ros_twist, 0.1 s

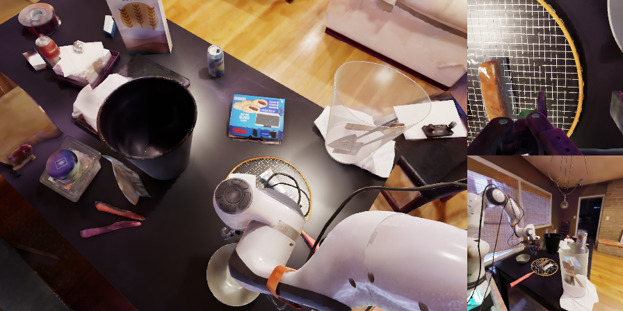R 520 79 115, 3 -15 -99, 0 99 -15, 55. Camera 373 244 959, 35 -30 -89, -65 -76 0

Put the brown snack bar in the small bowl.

twist: {linear: {x: 0.040, y: -0.112, z: -0.013}, angular: {x: 0.13, y: 0.06, z: 0.04}}
gripper: {position: 0.055}
